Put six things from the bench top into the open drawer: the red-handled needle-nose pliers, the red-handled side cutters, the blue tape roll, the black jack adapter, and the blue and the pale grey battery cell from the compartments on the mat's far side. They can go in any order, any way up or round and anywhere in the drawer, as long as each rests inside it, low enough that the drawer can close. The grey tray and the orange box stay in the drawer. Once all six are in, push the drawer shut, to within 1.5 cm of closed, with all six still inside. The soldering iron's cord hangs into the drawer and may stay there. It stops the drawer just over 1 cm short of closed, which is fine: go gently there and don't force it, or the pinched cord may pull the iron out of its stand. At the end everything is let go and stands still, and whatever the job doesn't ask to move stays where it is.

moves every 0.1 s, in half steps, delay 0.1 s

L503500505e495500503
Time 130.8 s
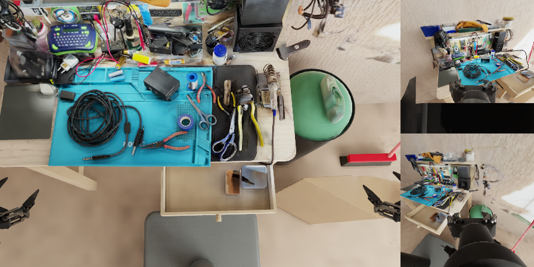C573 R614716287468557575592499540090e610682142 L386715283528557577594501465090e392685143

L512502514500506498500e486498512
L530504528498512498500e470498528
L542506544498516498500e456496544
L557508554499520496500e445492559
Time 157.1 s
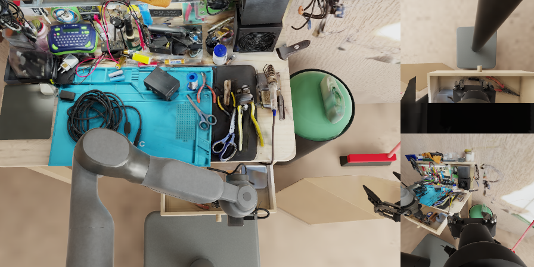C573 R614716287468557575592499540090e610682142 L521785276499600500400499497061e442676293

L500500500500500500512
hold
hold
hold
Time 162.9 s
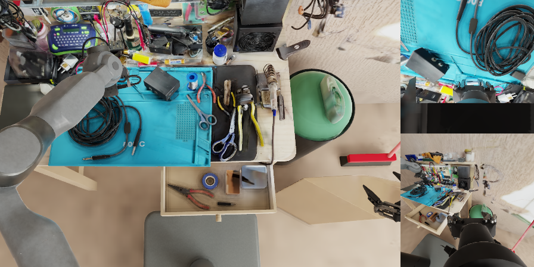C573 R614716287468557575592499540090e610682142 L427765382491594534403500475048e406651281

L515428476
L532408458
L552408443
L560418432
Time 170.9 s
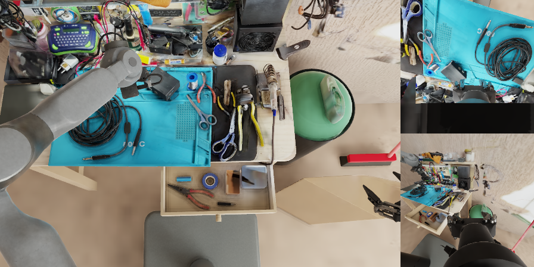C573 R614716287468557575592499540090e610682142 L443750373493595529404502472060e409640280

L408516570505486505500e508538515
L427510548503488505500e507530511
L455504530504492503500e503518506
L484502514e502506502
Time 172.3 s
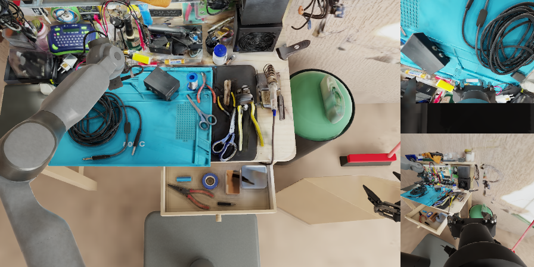C573 R614716287468557575592499540090e610682142 L425766386487594531407500463060e412655285

hold
hold
L500498502500502500460
L500498502500502500460
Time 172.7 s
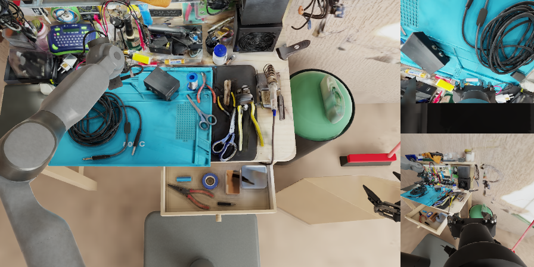C573 R614716287468557575592499540090e610682142 L425766386487594532407500463056e412655285

L498498500500500500460
L498498500500500500460
L500498500500500500460
L502498500500500500460
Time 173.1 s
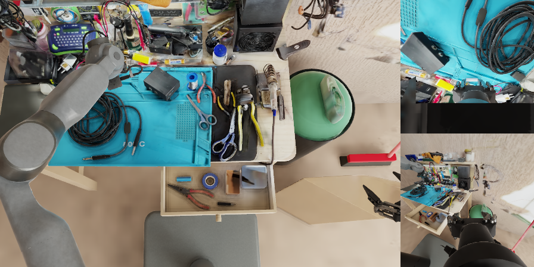C573 R614716287468557575592499540090e610682142 L425765386487594532407500463049e411655285

L502480500
L502460498
L513432478
L527416453
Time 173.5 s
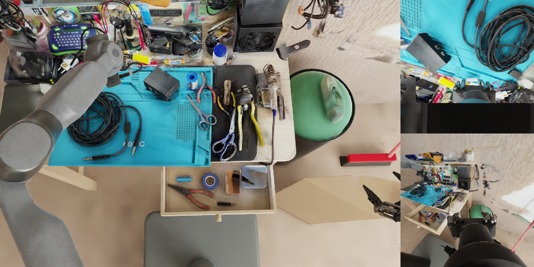C573 R614716287468557575592499540090e610682142 L425760385487594532407499463049e410651283

L543416435
L549426424
L550436416
L552436416
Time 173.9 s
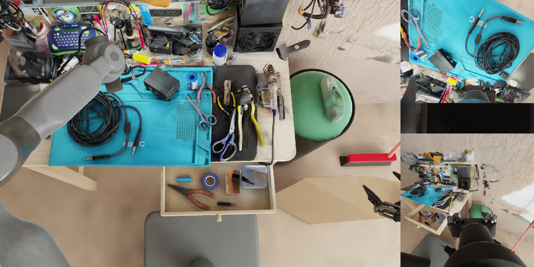C573 R614716287468557575592499540090e610682142 L431744373486594532407499462049e403639276

L535462448
L515488480
L499504496
L498504498
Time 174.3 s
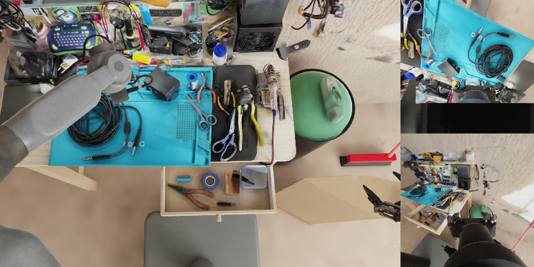C573 R614716287468557575592499540090e610682142 L437737365487594532407500464049e400634271

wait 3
L532516470492508499490e507498505
L612550392470528496490e528492516
L690582282443552492490e554486532
L634556337458540494490e541490522
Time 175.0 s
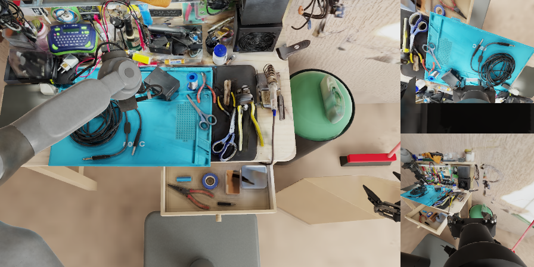C573 R614716287468557575592499540090e610682142 L445741356491596525405498470049e402633273

L615548294452544497490e545490522
L614542219436554499490e561488527
L584530284454544500490e550492521
L538510326464532501490e536496515
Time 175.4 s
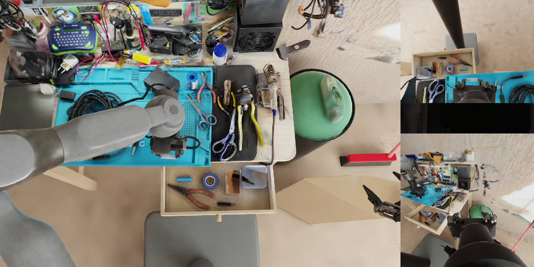C573 R614716287468557575592499540090e610682142 L476754304496598483400497509049e414630278

L521500360467524502490e531494510
L515500405480518501490e523496509
L502500482496504501490
hold
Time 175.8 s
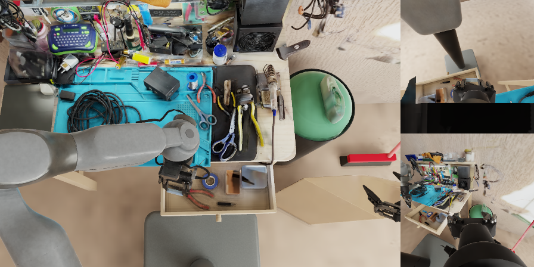C573 R614716287468557575592499540090e610682142 L480755282492594467403499523049e419630280

hold
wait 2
L503538494e510522514
L511620479e536574543
L518686456e558620561
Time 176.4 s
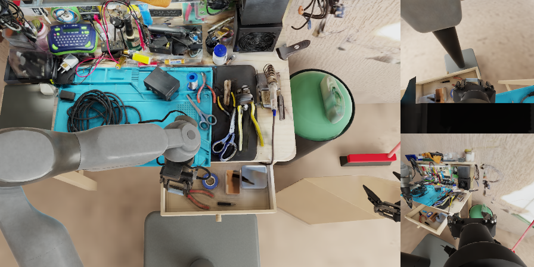C573 R614716287468557575592499540090e610682142 L481761282492594468403499523049e421633282

L515660448e552610548
L506576471e526556520
L502518498
L501500506
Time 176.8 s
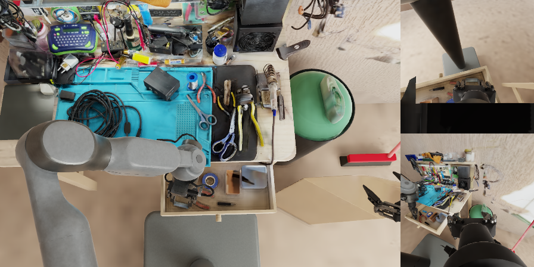C573 R614716287468557575592499540090e610682142 L484785274491594466403499523049e429649290

hold
hold
L502500502502500498514
L502500502502500498513
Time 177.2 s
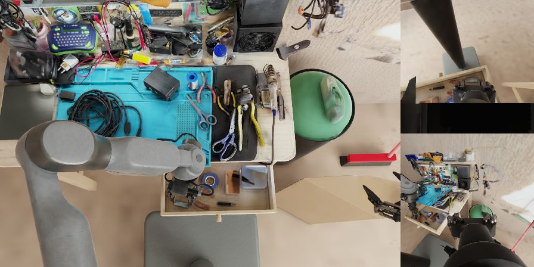C573 R614716287468557575592499540090e610682142 L484785275491594467403499523049e429649290

L500500500500500500512
hold
hold
hold
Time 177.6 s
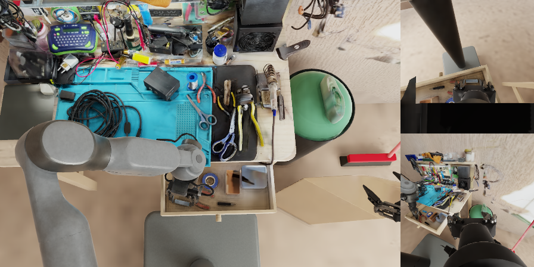C573 R614716287468557575592499540090e610682142 L484785275492594467403499523060e429649290

hold
L498480500
L498460500
L474434513504490501500e439460471
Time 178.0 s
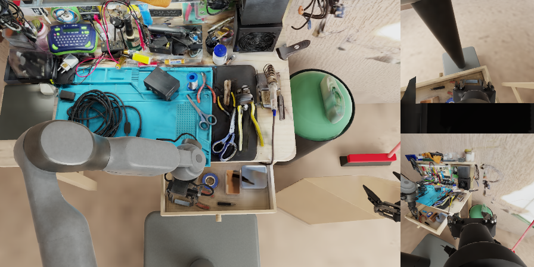C573 R614716287468557575592499540090e610682142 L484782275491594467403499523060e427647289

L446420523510480501500e410446453
L427420528514472500500
L424424526516468500500
L416430527516466502500
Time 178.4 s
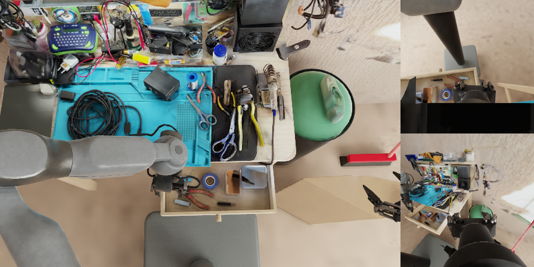C573 R614716287468557575592499540090e610682142 L473767280495596473400497508060e411637279

L415432529516466502500
L415434531516464502500
L415434531516464502500
L415436533518464502500
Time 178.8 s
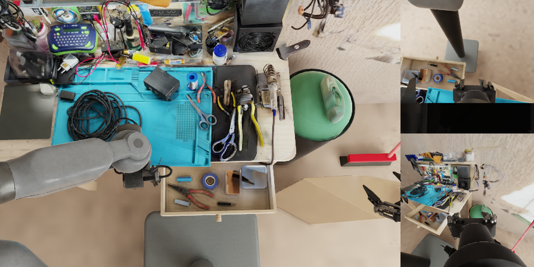C573 R614716287468557575592499540090e610682142 L455754287499599484402496482060e394628262

L413438532518464502500
L449464517510480501500
L485488504502494500500
hold
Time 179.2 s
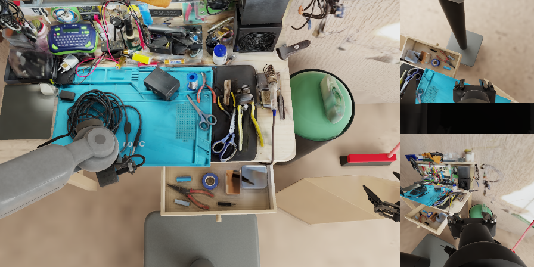C573 R614716287468557575592499540090e610682142 L442744292500600493407497464060e383625246

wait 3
R499498504e504500503
R498494518502500502500e513498510
R493486535505498505500e525498522
R490480555507498505500e539496536
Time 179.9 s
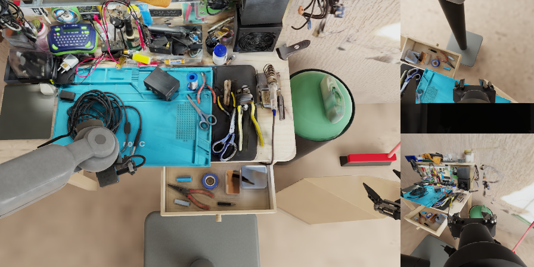C573 R614715289467556576592499540090e612682144 L442744291500600492407497464060e383625247

R486474573509498507500e552494550
R476468588509496509500e562492563
R470466601508496513500e568490578
R462464612508496513500e572486593
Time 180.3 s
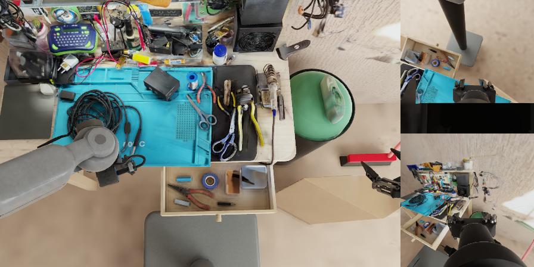C573 R611710304464549579592503540090e621680154 L442744291500600492407497464060e383625247

R453466621506496515500e572482607
R442468629504496517500e570478621
R431474634500498516500e566474634
R419480634496498516500e556470647
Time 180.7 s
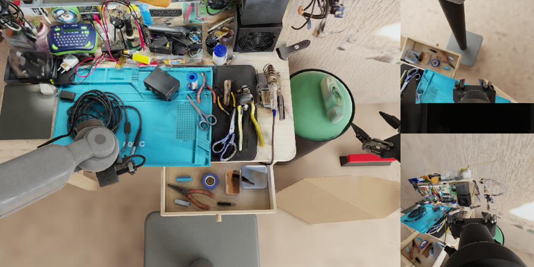C573 R604703328459541581591512539090e634677174 L442744291500600492407497464060e383625247

R405488632492498515500e545466658
R393498631488498512500e532462666
R380510623484498510500e517458672
R369522613481500507500e498456675
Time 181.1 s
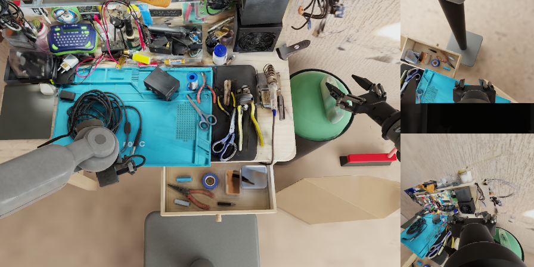C573 R587701353457542580590525536090e642670203 L442744291500600492407497464060e383625247

R359538600475500505500e482456675
R353546583472500500500e464450673
R351546568473500494500e447448666
R348554548471500490500e432450658
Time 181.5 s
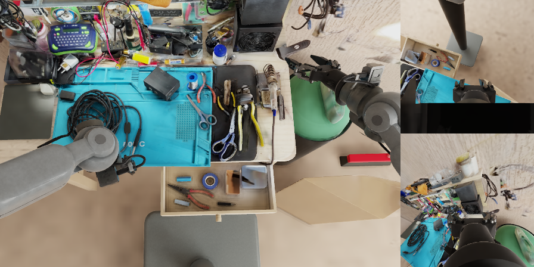C573 R563709372458554573590534527090e638662235 L442744291500600492407497464060e383625247

R351562530472500486500e417450648
R355564510472500482500e407452634
R364564493470500480500e398456621
R371560480473498478500e392458606
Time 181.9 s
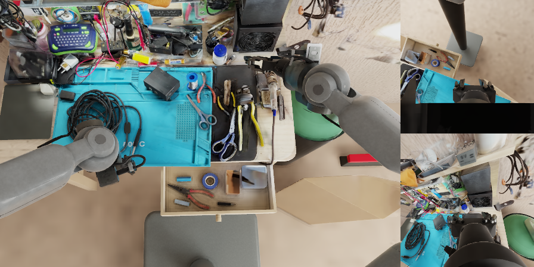C573 R538722376466572560594530517090e623653262 L442744291500600492407497464060e383625247

R387556470475498476500e390462592
R401552460477498475500e390466578
R413544456481498475500e394470564
R423536455483496475500e402474551
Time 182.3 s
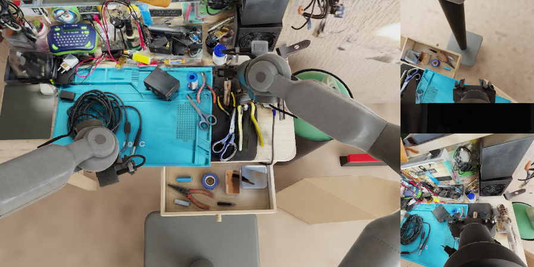C573 R520732370478585547597519512090e605647278 L442744291500600492407497464060e383625247

R437530457485498478500e410480540
R449524461488498482500e423482530
R460518466492498485500e438486522
R475512476494498487500e454490514
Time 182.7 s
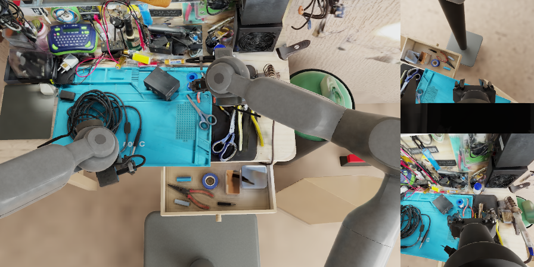C573 R508739361492593537599505511090e587642287 L442744291500600492407497464060e383625247

R482506485497498494500e471494508
R493502495e488498502
hold
hold
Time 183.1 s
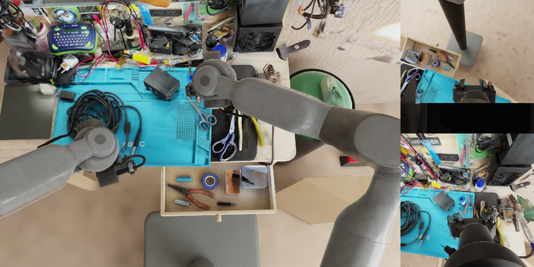C573 R505740358495594535599501512090e581643289 L442744291500600492407497464060e383625247

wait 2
R497548520e484528514
R493640550e459584533
R498678546e453604536
R503620510494500497500e471568520
R498536500
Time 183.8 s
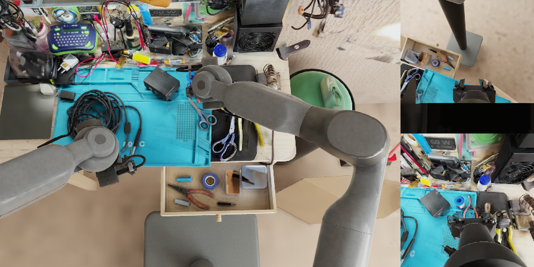C573 R504762365495594535599500512090e576653293 L442744291500600492407497464060e383625247

R495498505
R497498504
hold
hold
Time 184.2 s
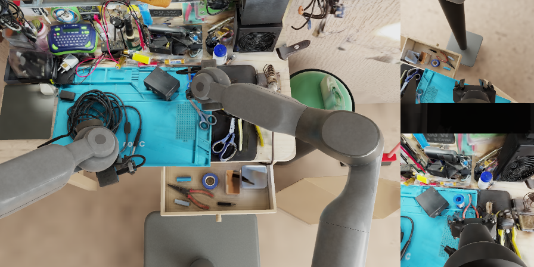C573 R504764366495594534599500512090e575655293 L442744291500600492407497464060e383625247

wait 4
R500500500500500500460
R500500500500500500460
R500500500500500500460
R500500500500500500460
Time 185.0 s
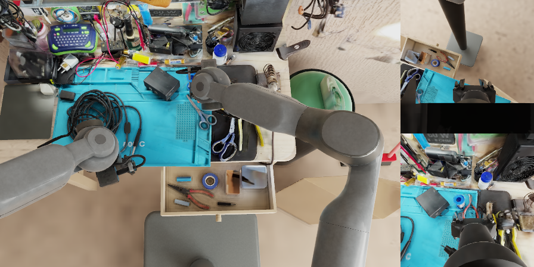C573 R504764366495594534599501512059e575655293 L442744291500600492407497464060e383625247

R500500500500500500460
R500500500500500500460
R500500500500500500460
R500480500
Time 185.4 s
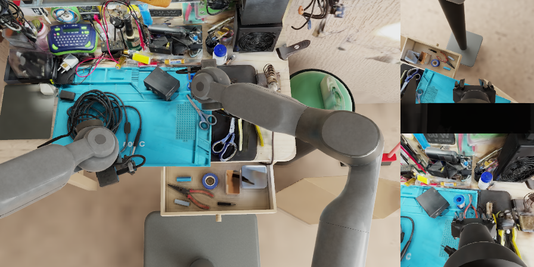C573 R504764366495594534599501512055e575655293 L442744291500600492407497464060e383625247

R500460500
R499424496502494500490e530486490
R500400488502488500490e542478486
R495400465501478504490
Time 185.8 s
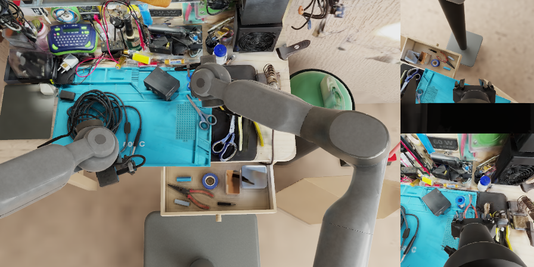C573 R504758365496594534599499515055e577653293 L442744291500600492407497464060e383625247

R495408447502472502490
R501446464502482500490
R501476490
R504496501
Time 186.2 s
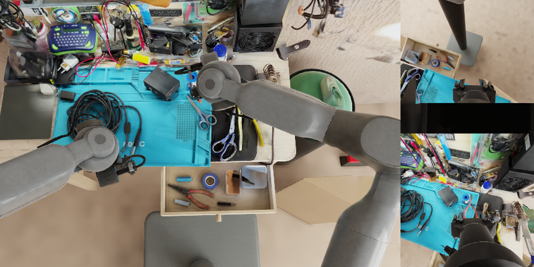C573 R503741357490594534596500529055e586647289 L442744291500600492407497464060e383625247

hold
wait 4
R497506492e502502500
R486518470e500508502
R475536436502498498490e499516504
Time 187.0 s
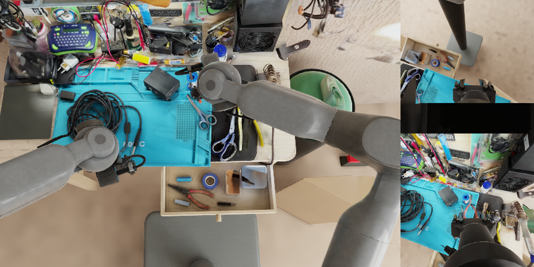C573 R503742356490593534596500529055e586647288 L442744291500600492407497464060e383625247

R466552398503496496490e499522506
R462558364503496496490e497528508
R466556338e497532508
R473550317e495534507
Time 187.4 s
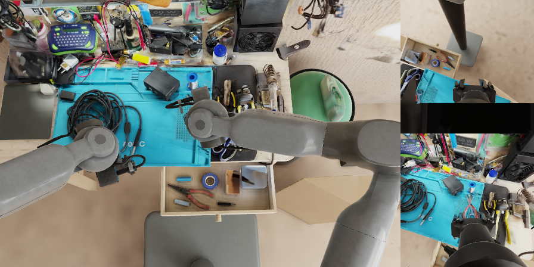C573 R498750337492592537596497528055e586651289 L442744291500600492407497464060e383625247

R486542308e495534507
R500532308496496501490e495534507
R511520320494496503490e495530505
R519510345494498503490e497526504
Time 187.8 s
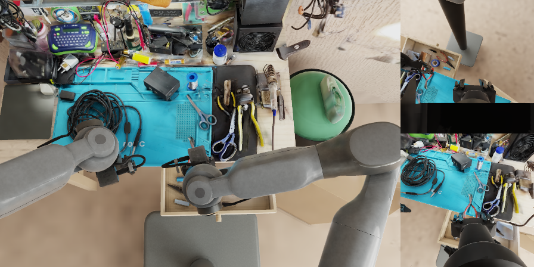C573 R497758301491593536596498528055e586657290 L442744291500600492407497464060e383625247

R520504382494498501490e497522504
R512502425e498514502
R502500468e498506502
R499500492
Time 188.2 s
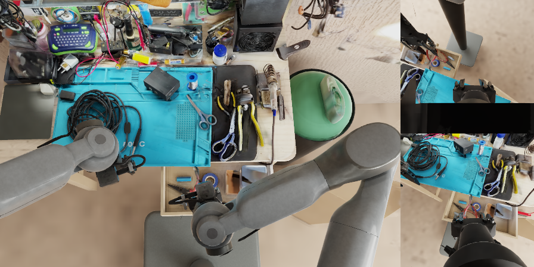C573 R500759281490594533596500529055e585660291 L442744291500600492407497464060e383625247

hold
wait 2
R498528500e495518503
R495590503500502502490e483550508
R503642496e473578508
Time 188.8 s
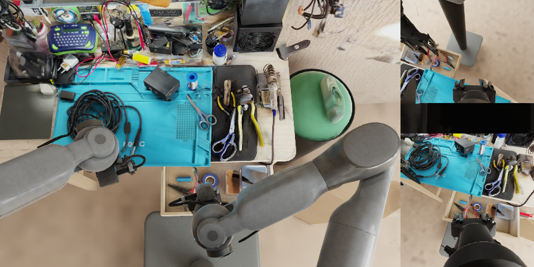C573 R499762282489593535596501529055e584663291 L442744291500600492407497464060e383625247

R512632486e475570507
R512570484497498495490e486538502
R503520492
hold
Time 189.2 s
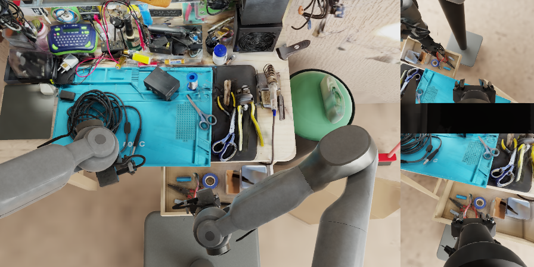C573 R500781281489594533596501529055e581673292 L442744291500600492407497464060e383625247

hold
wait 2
R500502502500500500514
R500502502500500500513
R500500500500500500511
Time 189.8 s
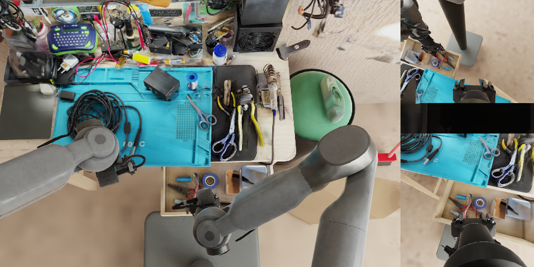C573 R500781281489594533596501529059e581673292 L442744291500600492407497464060e383625247

hold
hold
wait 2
R500480500
R500460500
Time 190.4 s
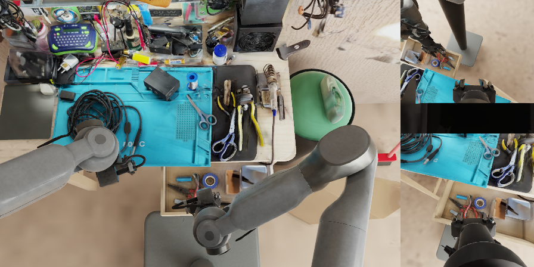C573 R500781281489594533596500529066e581673292 L442744291500600492407497464060e383625247

R506430499498496498460
R515412494497490494460e515412494
R528406488493480489460e526400487
R539410481492472485462
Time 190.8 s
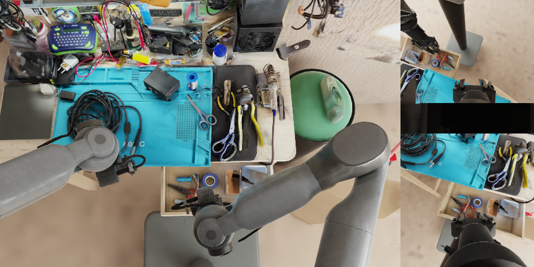C573 R503768277492595529594497535033e584662291 L442744291500600492407497464060e383625247

R552420475492472485474
R559430470492472485488
R539458483495484491500
R510482501e512474489
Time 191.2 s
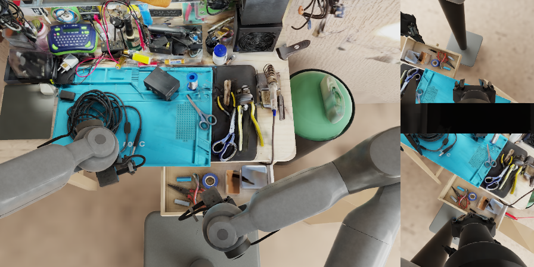C573 R513754271498598521584491553000e591649287 L442744291500600492407497464061e383625247

R501496504e499486496
hold
hold
hold
